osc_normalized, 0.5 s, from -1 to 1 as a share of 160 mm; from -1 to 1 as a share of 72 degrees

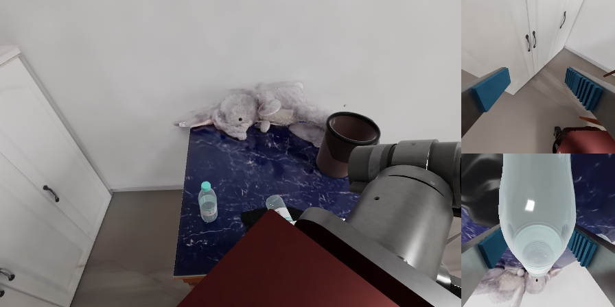R 121 -425 105, 35 -21 -92, 54 84 1, 62. L 461 367 66, 75 -1 -67, 0 -100 1, 74. Base. Head -46 46. Camera 32 -55 803, 48 -51 -72, -72 -69 1

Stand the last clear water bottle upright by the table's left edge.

[0.479, 0.003, 0.391, 0.274, -0.020, -0.252, -0.52, 0.012, -0.001, 0.041, -0.002, -0.005, 0.001, -1.00, 0.000, 0.000, 0.000, 0.000, 0.000]
